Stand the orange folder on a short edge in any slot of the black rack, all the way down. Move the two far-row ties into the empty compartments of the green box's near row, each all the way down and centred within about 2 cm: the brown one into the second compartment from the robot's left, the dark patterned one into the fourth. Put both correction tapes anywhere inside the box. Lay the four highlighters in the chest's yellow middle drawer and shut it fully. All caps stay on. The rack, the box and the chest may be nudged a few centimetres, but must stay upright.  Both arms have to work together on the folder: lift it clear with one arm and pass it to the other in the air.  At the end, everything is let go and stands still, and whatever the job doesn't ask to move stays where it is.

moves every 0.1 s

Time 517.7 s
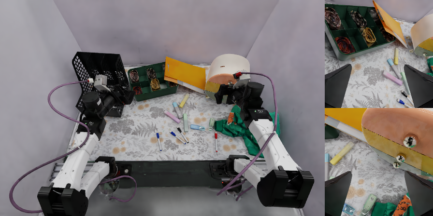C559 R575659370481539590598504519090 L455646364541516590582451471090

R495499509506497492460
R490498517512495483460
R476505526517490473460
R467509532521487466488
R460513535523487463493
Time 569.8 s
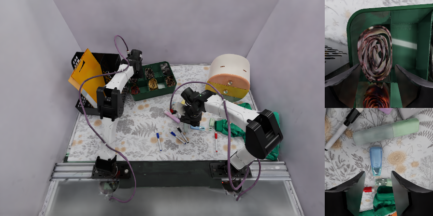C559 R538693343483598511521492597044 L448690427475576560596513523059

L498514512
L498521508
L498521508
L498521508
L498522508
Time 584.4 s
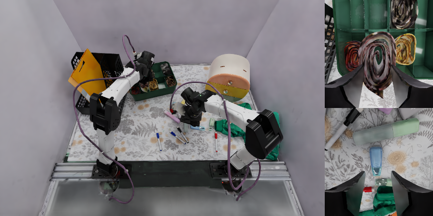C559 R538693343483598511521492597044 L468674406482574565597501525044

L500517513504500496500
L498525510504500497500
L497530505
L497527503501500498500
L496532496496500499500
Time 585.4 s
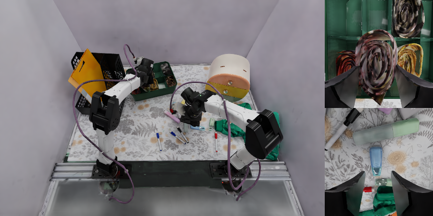C559 R538693343483598511521492597044 L466683410481569570596498527057

L500522489492502500500
L501521489492502499500
L501519490492502499500
L501517491493502499500
L501516491493502500500
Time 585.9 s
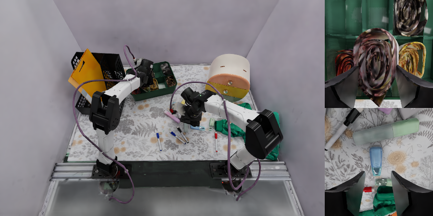C559 R538693343483598511521492597044 L466685410482571568596498527057

L501514491494502500500
L501512492495501501500
L500510493496501501500
L501508495497501501500
L500508495497501501500
L501508495497501501500
L501508495497501501500
L501508495497501501500
L501508495497501501500
L501508495497501501500
L501507495497501501500
L501508495497501501500
L501508495497501501500
L501507495497501501500
L500505494496501501500
L500502493496501501500
L500499494496501501500
L501495495497501501500
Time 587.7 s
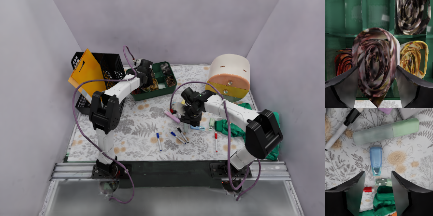C559 R538693343483598511521492597044 L466686409483572567596498527057

L501495495497501501495
L502495496498501501495
L502495498499501500495
L503495499499501500508
L503494499
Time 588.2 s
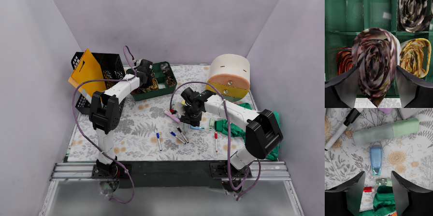C559 R538693343483598511521492597044 L465686408482573566596499527057

L502491498
L502489498499501500500
L502485498
L501482500
L501477502502500500500
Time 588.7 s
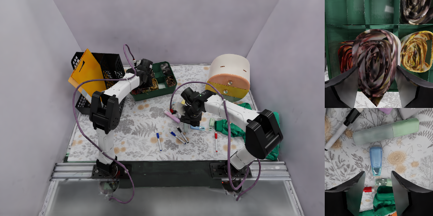C559 R538693343483598511521492597044 L465687405483577561597502526057

L501472505504499500500
L502466510506499500500
L503457517511498499500
L500452522515497499500
L499453522516497499500
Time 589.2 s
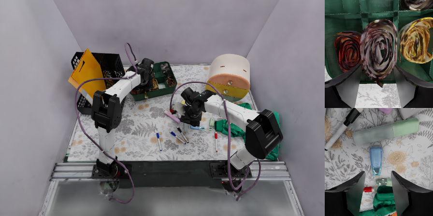C559 R538693343483598511521492597044 L467688402484583554597504522055

L498457523516496499508
L498457524517496499500
L498457525518496499500
L499458526518496499508
L498460525517496499500
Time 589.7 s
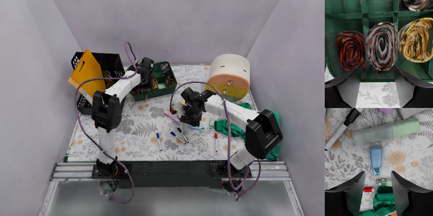C559 R538693343483598511521492597044 L467686402484582555597504523052

L498463522516497499500
L498471516513497499508
L498480509509498499500
L498487505505499499500
L499497501502500500508
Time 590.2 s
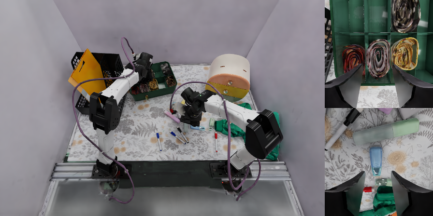C559 R538693343483598511521492597044 L466676408483574565597499526050

L500505498
L501507497
L499508496497500500508
L499508496497500501500
L499508496497500501500
